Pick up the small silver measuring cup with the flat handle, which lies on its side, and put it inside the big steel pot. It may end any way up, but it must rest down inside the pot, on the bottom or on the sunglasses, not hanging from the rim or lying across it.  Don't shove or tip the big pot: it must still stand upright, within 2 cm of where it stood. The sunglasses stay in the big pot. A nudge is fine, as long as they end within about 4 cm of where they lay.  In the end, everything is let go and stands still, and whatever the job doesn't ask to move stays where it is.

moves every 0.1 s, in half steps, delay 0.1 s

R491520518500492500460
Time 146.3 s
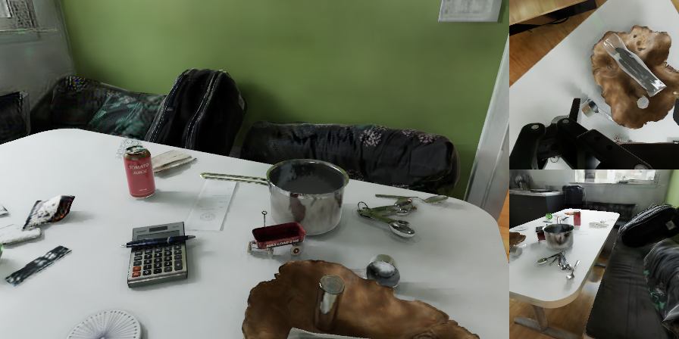C525 R560520322496600494409494459087e667436269

R481542535498484502460
R472560551498478502460
R469572562498474502460
R468576568498472500462
R469576570498472500471
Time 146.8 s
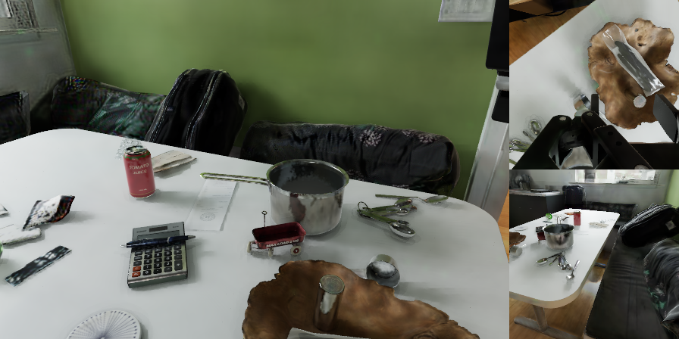C525 R556529328495600493415492449048e661432275

R468574568498470500480
R466574568498470500490
R466572566498470502500
R464572567498470502500
R464572567498470502500
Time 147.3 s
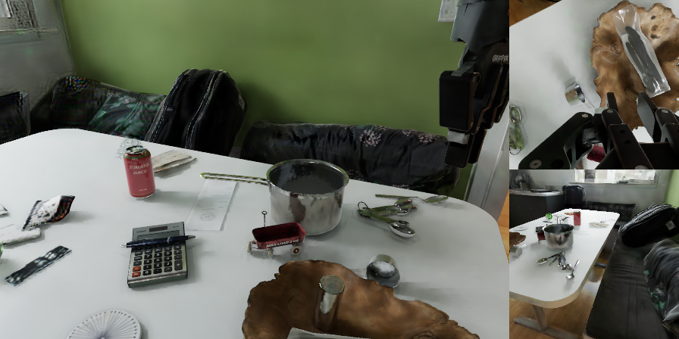C525 R551545339494599491426490434028e646428289

R462572567498472500500
R462574567498472500500
R462576565498470502500
R464578565498470502500
R466580564498470502500
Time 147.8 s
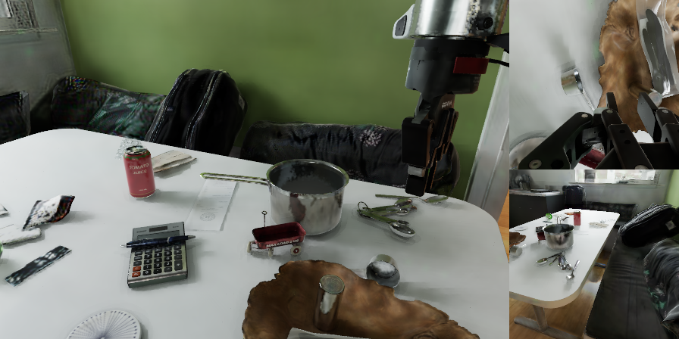C525 R546559349495599488438488422028e632428303

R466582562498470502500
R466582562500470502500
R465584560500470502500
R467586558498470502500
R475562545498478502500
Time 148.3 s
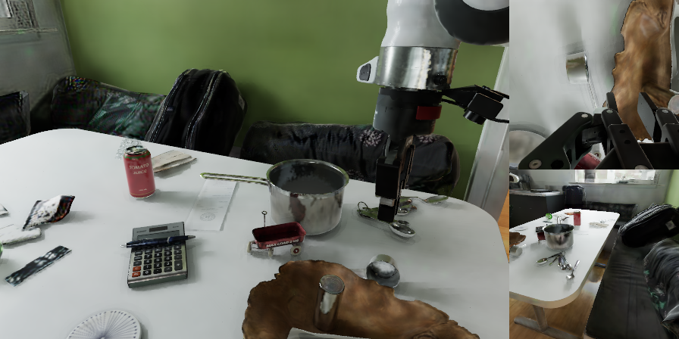C525 R542573356496599487452486414028e621431315

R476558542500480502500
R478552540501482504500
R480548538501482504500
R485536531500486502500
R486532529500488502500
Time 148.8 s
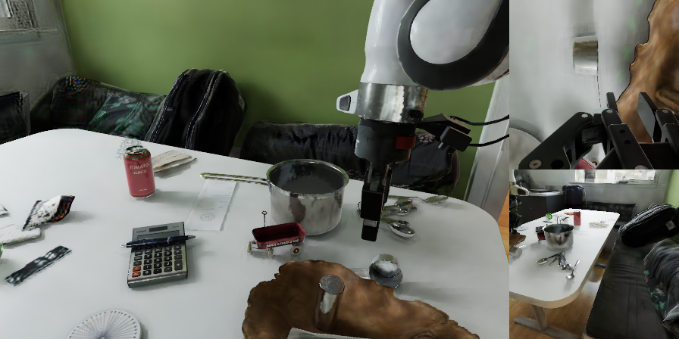C525 R539583360496599485460484410028e613436324

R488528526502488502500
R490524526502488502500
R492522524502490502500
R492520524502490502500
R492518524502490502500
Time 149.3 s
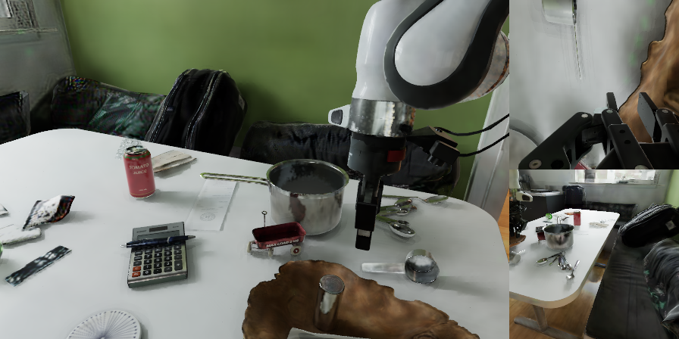C525 R538588362496599484465484408028e610440328

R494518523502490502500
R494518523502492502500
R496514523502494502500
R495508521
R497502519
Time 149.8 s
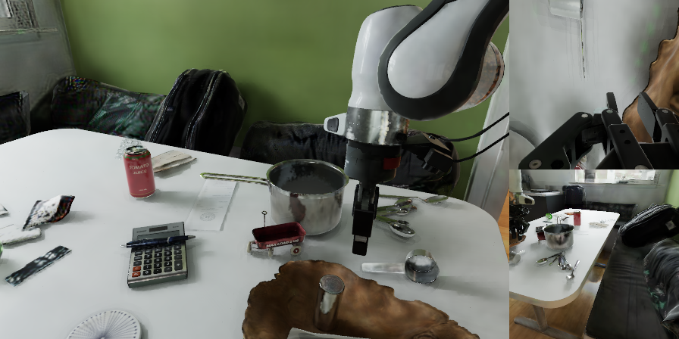C525 R537591363496599484468484407028e608441330

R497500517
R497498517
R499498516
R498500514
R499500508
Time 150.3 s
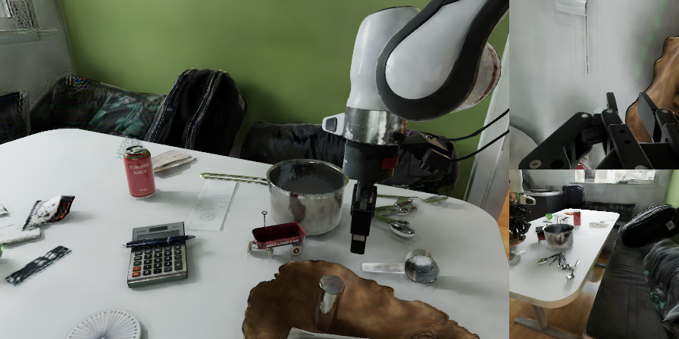C525 R537590365496599485469485406028e608442330

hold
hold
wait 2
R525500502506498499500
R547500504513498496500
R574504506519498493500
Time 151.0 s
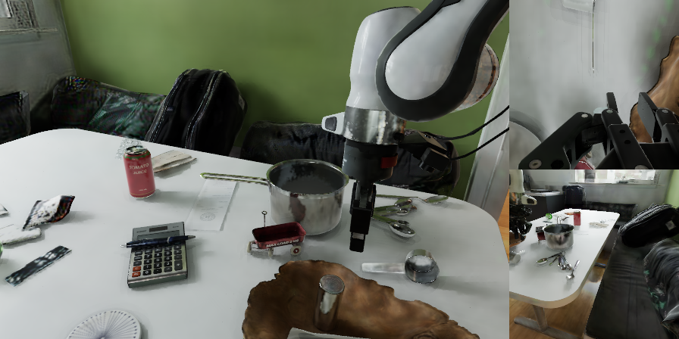C525 R538591366496599487471487405028e608442331

R591502501523500492500
R584510494519502493500
R569516487515504495500
R548514486510504498500
R530518487506504499500
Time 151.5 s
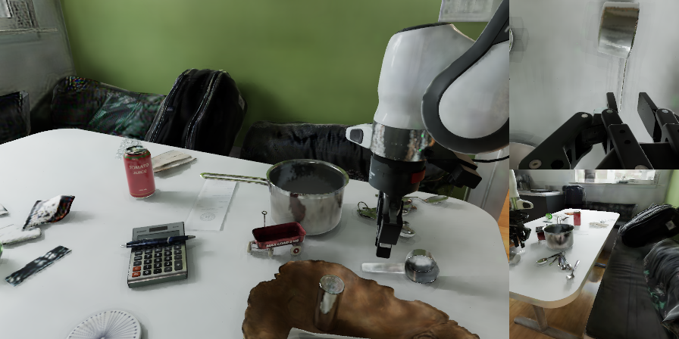C525 R551597368500600498473498404028e608441330

R516520489504506499500
R509524491
R507526491
R505526491
R505522493
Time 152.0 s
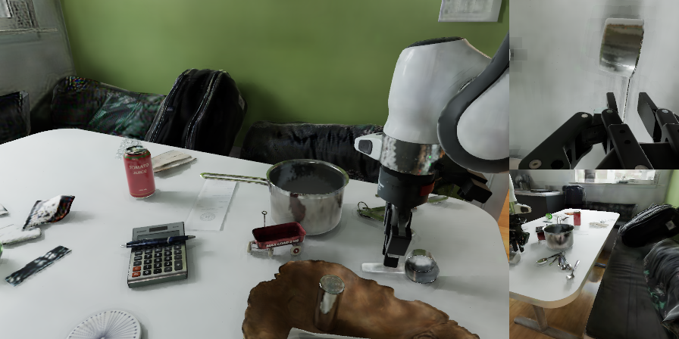C525 R553601368500600499473499404028e606443331

R503518495
R501514496
R499514496
R497510496
R498506498
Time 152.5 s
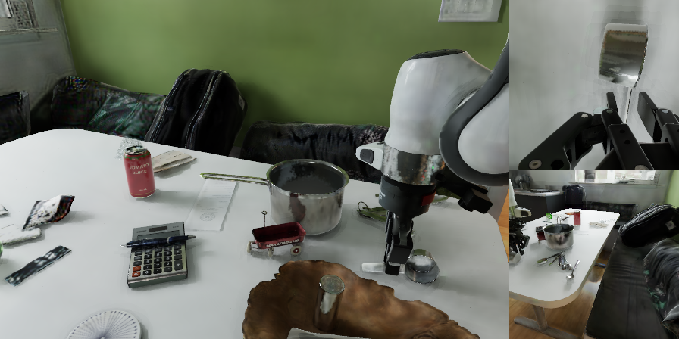C525 R554604367500600499473499404028e605444332

R498502498500504500494
R498500498500504500494
R498500498502504500489
R498500498500504500493
R498500498500504500480
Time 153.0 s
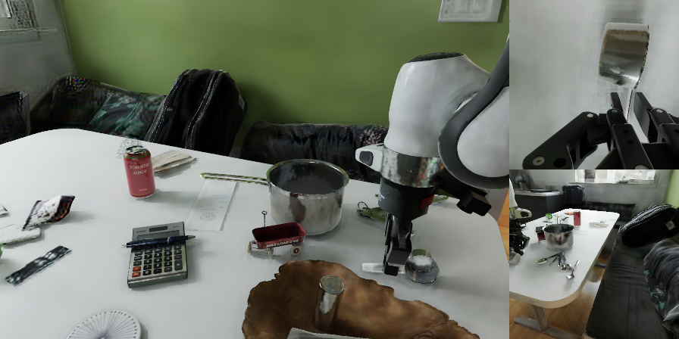C525 R553605367500600499472499404014e604445333

R500500498500504500485
R500500498500502500488
hold
hold
hold
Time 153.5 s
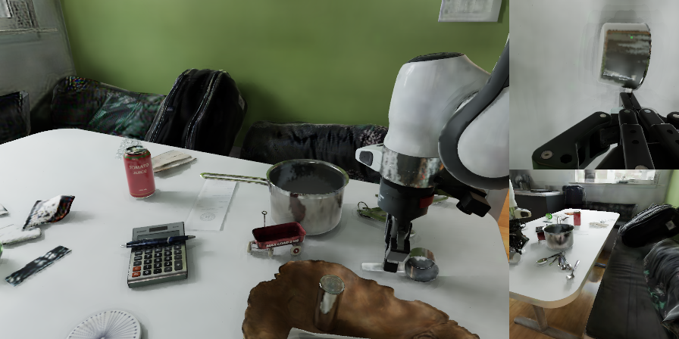C525 R553605367500600499471499404002e605444332

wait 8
R500470500
R498440502
R493398509
R492364513
R486346525
R483340535
R474354551
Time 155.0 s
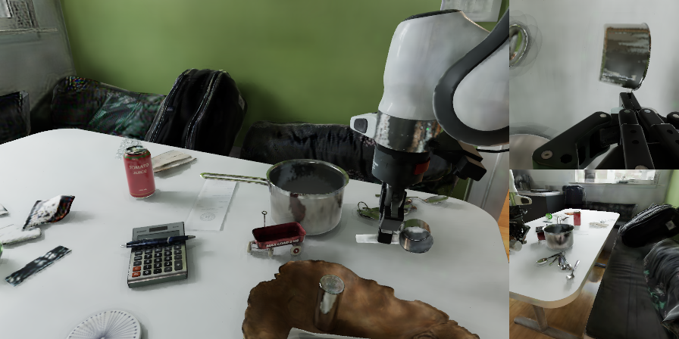C525 R549586372500600501470501404002e612438326

R466372564
R461406569494498499498
R455434570494498499498
R456456566491498497498
R452478569491496497498
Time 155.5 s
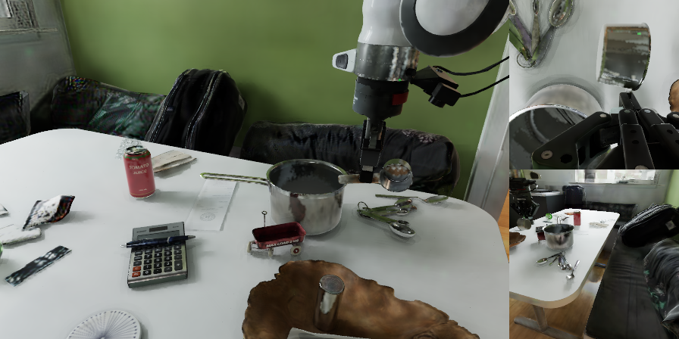C525 R542567386500600503469503405002e617435323

R447492575491496497498
R448500577491496497498
R446510582491496497498
R448516581492496499498
R451518575494496499498
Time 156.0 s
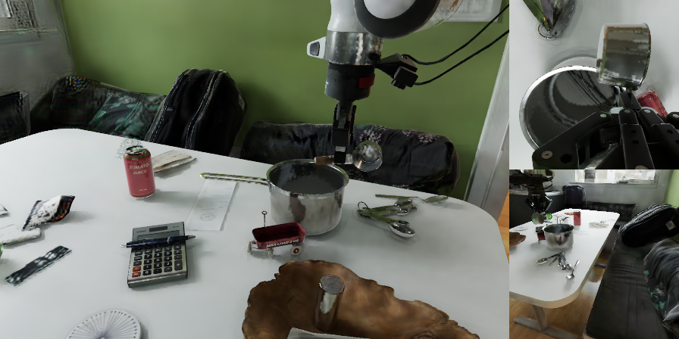C525 R532566399500600502469502405002e611440330

R463516559494496499498
R467516548493496497498
R474512541493496497498
R477510536493496497498
R483508531493496497498
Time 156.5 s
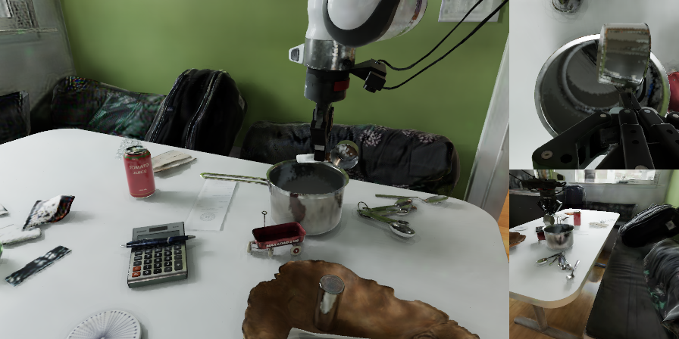C525 R526570408500600502469502405002e605447337

R486508527493494497498
R490506524494494499498
R491504522494494499498
R493504521494496499498
R493504519494496499498
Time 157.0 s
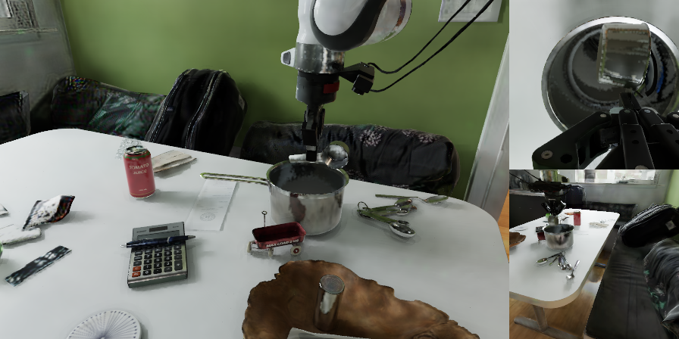C525 R523571412500600502469502405002e603450340

R494502515494496499498
R497500509493496497498
R501498504493496497498
R503496504493496497498
R504496501496496499498
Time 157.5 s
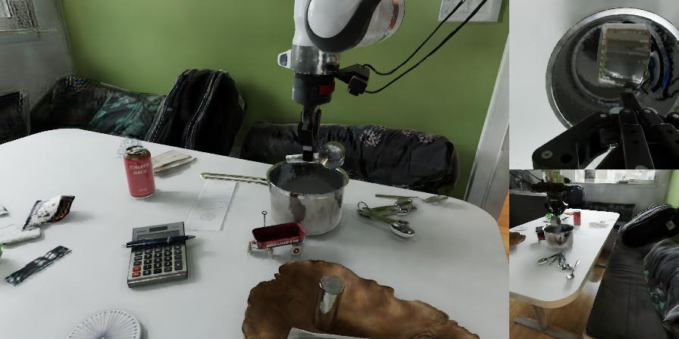C525 R522572414500600501469501405002e602452341

R504496501496494499498
R504496501496496499498
hold
hold
R495502497
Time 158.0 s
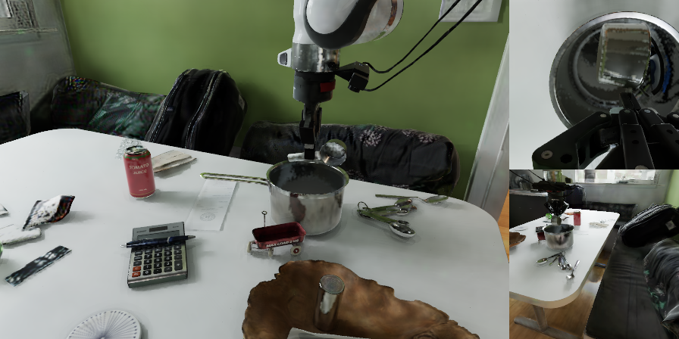C525 R523571415501600500471500404002e602452342

R495502495
R497502496
hold
hold
hold
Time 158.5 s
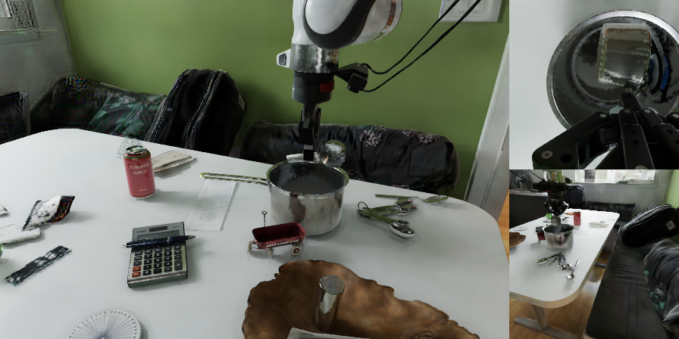C525 R523572414501600499471500404002e602453342

R494512503502488502498
R488526504504474501498
R485540507508462501498
R480550513512456502498
R481556517514452502498
R481556517514450502498
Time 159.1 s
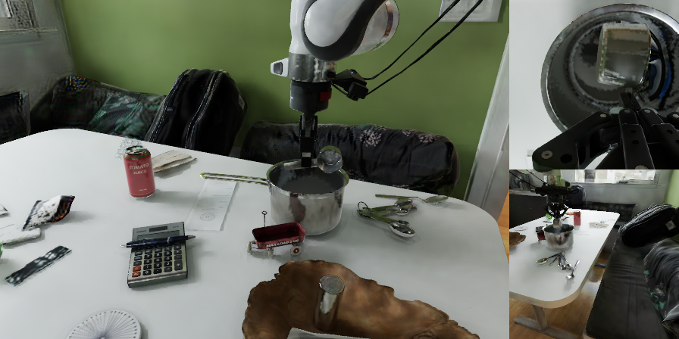C525 R521578414501600502492502400002e600455344

R482554517514450502498
R482552517514448502498
R484554515515450504498
R486556514515452504498
R489562510512466502498
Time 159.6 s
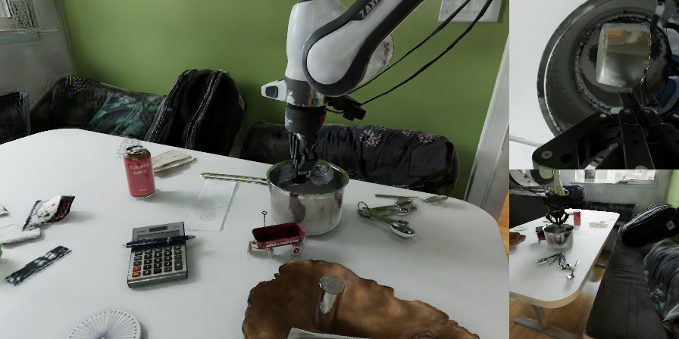C525 R518588416499600508522508403002e598460347

R493560505509480503498
R494556503507490503498
R495540505507494503498
R495532507507494503498
R493524509506496501498
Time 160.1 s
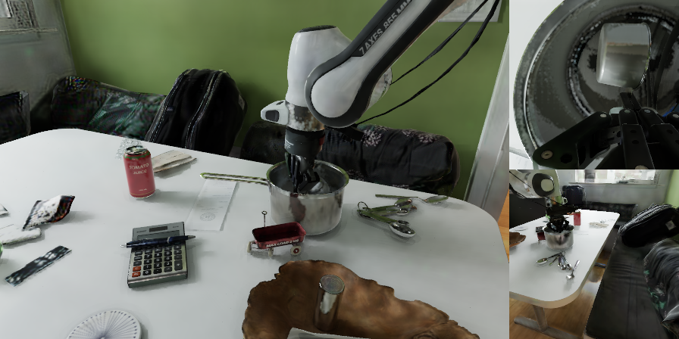C525 R518598415498600509529509405002e596466350

R494522511506496501498
R494522511506496501498
R494522511507496503498
R496522511507496503498
R496522511507496503498
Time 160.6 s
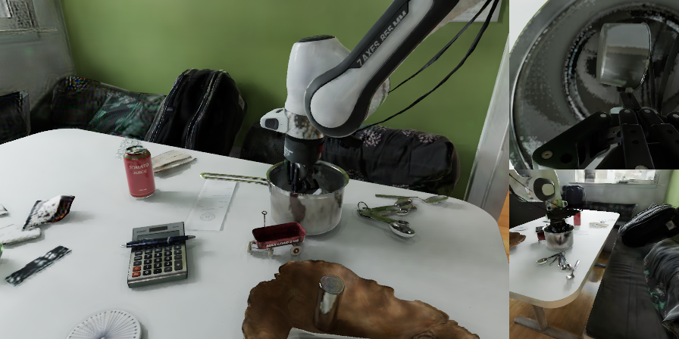C525 R518602415498600509530509405002e595468351

R498516511506496501498
R496510511506496501498
R496506511506496501498
R495502509506498501498
R497502509506498501498
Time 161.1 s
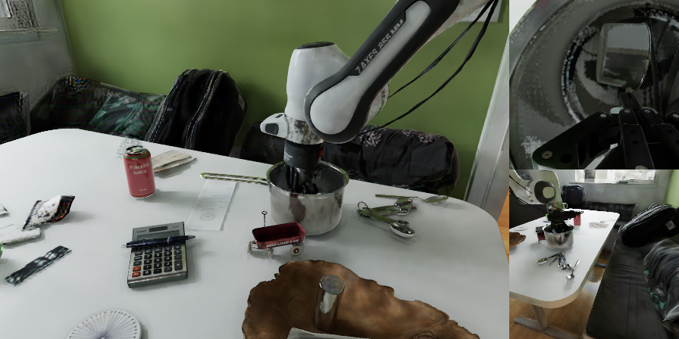C525 R518603416498600509530509405002e595469352

R497502509506498501498
R499502506506498501498
hold
hold
R499502496
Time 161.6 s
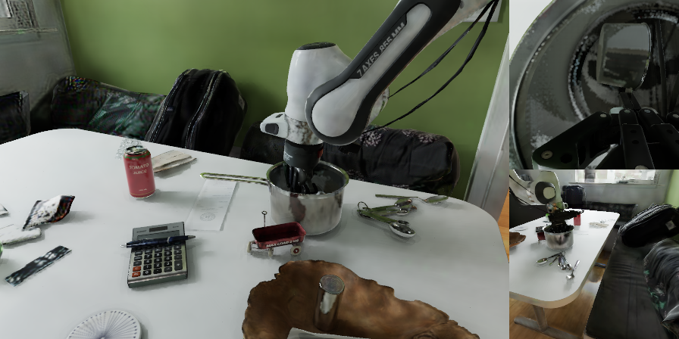C525 R518603417497599511531512406002e595470352

R501502494
R501500496
R503500495
R503500495
R503500495
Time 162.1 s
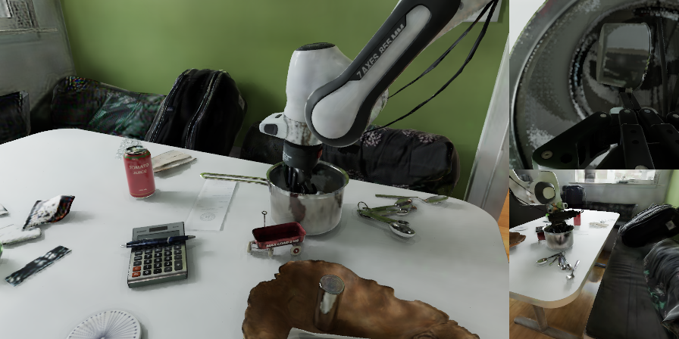C525 R517603417497599512531512406002e594470352

R503500495500500500515
R503500495500500500515
R503500495500500500513
R500496500
R499492504
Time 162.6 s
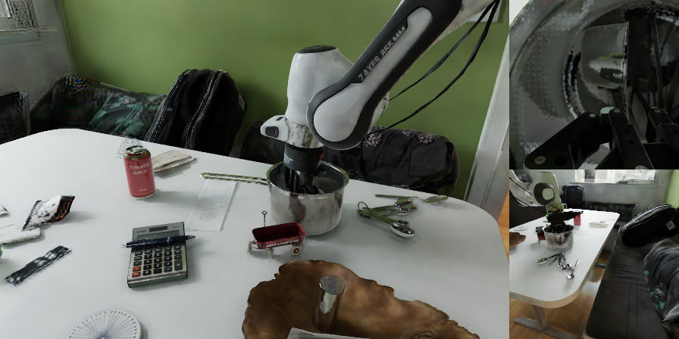C525 R518605416497599511531512406017e594470352

R499492504
R499492504
R501492504
R500494502
R500496502
hold
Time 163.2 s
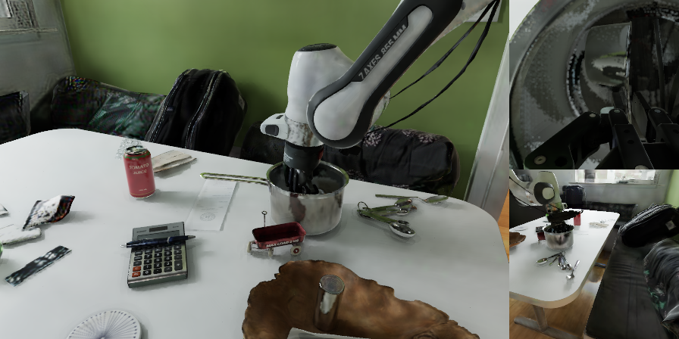C525 R517603417496599512531513406017e594469351

R504480497
R503458493
R505414491
R510376484
R513348478
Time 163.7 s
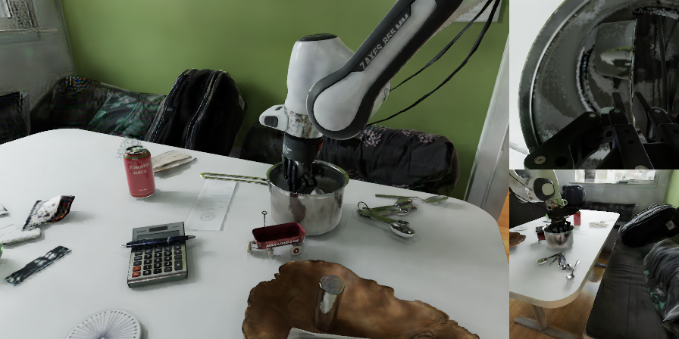C525 R516592418496599514531515406017e597463348

R514334473493500497500
R518344473491500497500
R518358473492500499500
R516412475490500500500
R512458476490498502500
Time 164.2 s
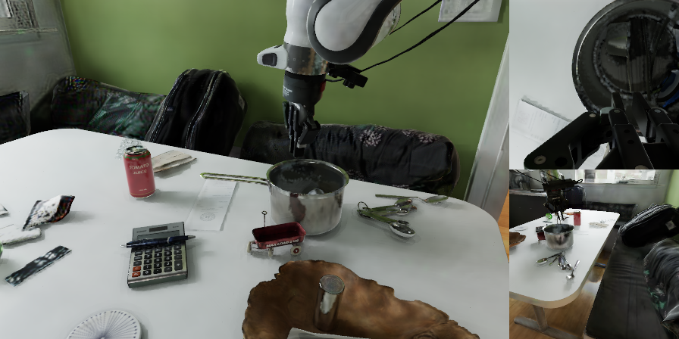C525 R517565418498599516529516406017e603451342

R509494478490496502500
R505512481490496502500
R501514484490496502500
R498508488490496502500
R497504492492496503500
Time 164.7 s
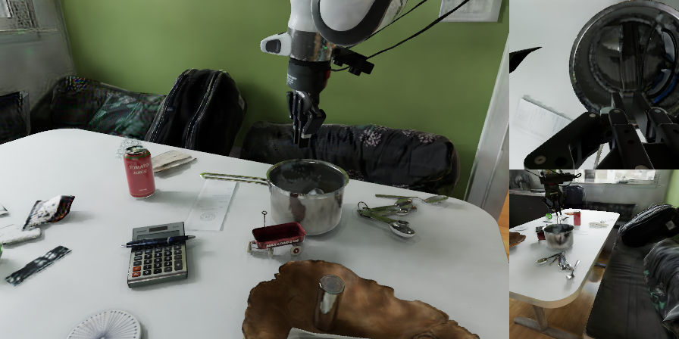C525 R519564415498599514530514406017e605449340

R497502496
hold
hold
R498504498
hold
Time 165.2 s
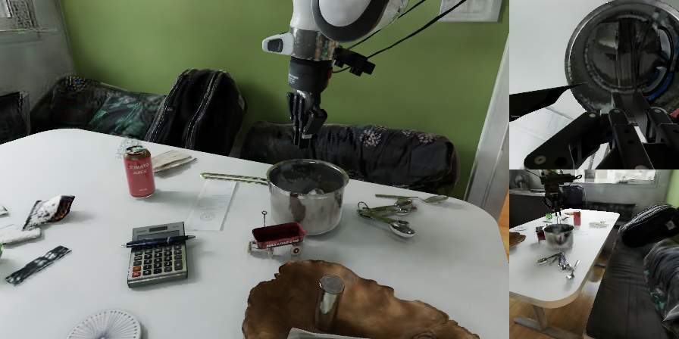C525 R518564415497599511531512406017e606449341

hold
hold
hold
hold
R499498504
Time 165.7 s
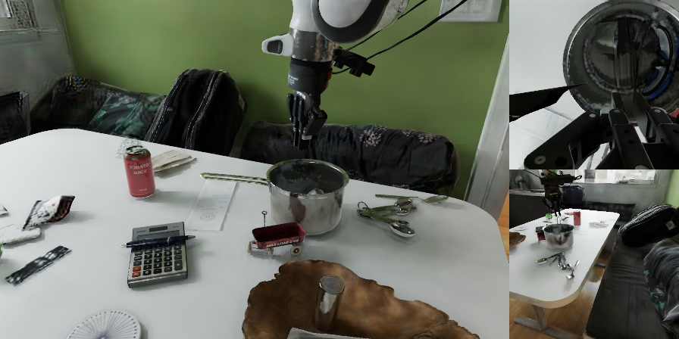C525 R518565415497599511531512406017e606449341

R499498504
R499498504
R499498504
R499498504
hold
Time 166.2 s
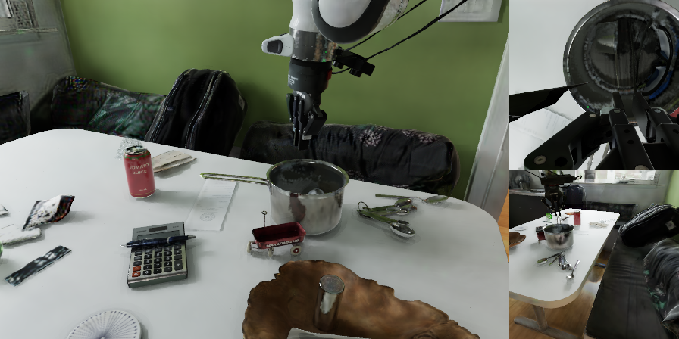C525 R518565415497599511531512406017e606449341

hold
hold
hold
hold
hold
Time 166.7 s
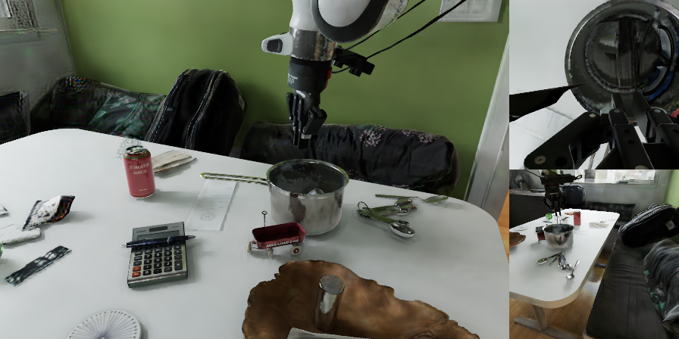C525 R518565415496599511531512406017e606449341

done
